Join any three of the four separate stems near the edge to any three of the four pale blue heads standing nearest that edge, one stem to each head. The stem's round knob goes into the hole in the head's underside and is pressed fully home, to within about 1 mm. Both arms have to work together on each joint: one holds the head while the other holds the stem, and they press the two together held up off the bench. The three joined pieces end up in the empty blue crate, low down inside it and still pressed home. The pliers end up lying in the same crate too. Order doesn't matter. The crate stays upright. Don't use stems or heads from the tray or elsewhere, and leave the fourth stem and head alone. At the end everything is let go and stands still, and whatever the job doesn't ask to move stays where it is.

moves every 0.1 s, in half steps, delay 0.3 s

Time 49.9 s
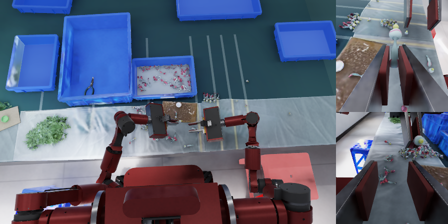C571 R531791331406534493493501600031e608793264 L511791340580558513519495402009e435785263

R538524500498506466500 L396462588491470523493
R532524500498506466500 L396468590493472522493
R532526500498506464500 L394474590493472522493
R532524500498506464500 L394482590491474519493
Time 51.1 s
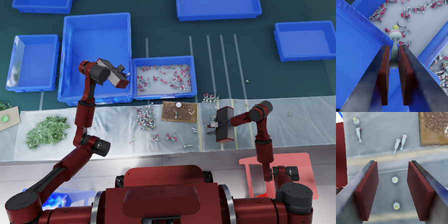C571 R555804331451587501509504599031e622787277 L445781396534588533572498430009e413759305

R532522500498506466500 L469628522
R532522498498506466500 L479604515
R532522500498506468500 L485578509
R526518500500504474500 L494540506
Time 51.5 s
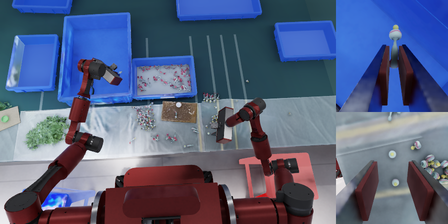C571 R563809331476597501515503599031e622784283 L432802407528590533575501434009e406758307

R520514499499504480500 L498510500
R510506501499502490500
hold
hold
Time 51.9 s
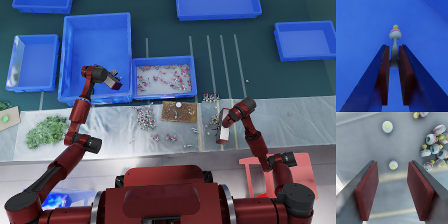C571 R569814331497600500519500598031e620782287 L430817407528591532575500434009e404759306

hold
hold
L500500500500498500518
L500500500500500500518
L500500500500500500506
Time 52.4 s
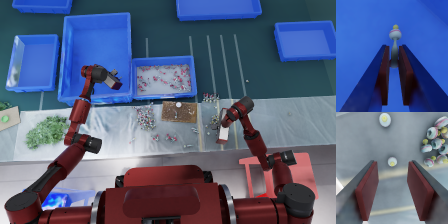C571 R570814331500600500520500598031e619782288 L430816408528590532575500434009e404759306

hold
hold
hold
R496514498500500500494
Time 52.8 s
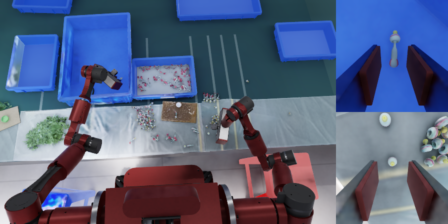C571 R570814331500600500520500598031e619782288 L430816408528590532575500434026e404759306

R494528498500500500494
R496528498 L506474496
R500524500 L508446493
R500518500 L513412489
R500512500 L519388485
R500508500 L532382474500504500500
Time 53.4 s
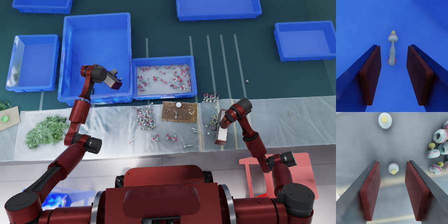C571 R569818331500600500520500598026e619783286 L430813407528590532576499434026e404759306

R500506500 L540386464
R500502500500500500475 L561412446500510502500
R500500500500500500475 L578436431500516504500
R500500500500500500491 L591468419498520506500
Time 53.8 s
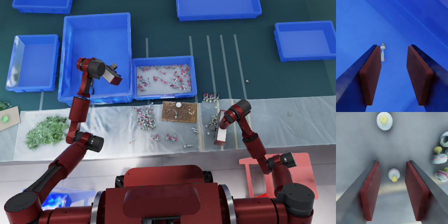C571 R568821331500600500520500598026e620784285 L435791402529591531575499434026e408757307

R500500500500500500491 L595490414496522506500
R500500500500500500491 L596504412496522506500
L596508412498522504500
R500474500 L596516412498520504504
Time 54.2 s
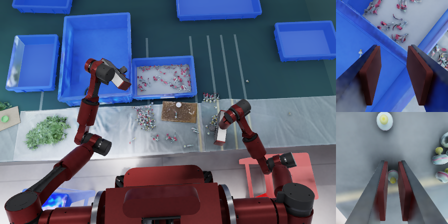C571 R568821331500600500520500598010e620784285 L452778388529592527566501425026e417757306

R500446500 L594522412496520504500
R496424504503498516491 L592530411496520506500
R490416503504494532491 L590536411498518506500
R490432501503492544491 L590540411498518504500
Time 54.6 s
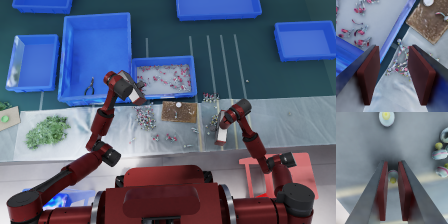C571 R569818331501600499520500598010e620783286 L472781369529593521554502416029e428763298

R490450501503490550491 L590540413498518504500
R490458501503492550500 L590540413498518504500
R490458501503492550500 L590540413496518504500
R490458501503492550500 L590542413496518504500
